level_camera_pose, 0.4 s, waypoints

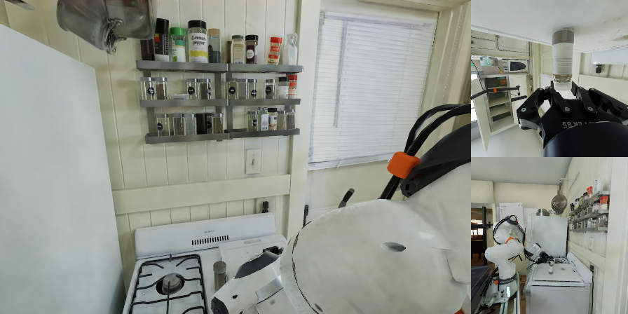R 187 459 630, 64 16 75, -76 -1 65, 43. Camera 638, 0 23 97, 100 0 0
R547615407564516575424499565043

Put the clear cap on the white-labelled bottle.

R547614407578516560439499579004
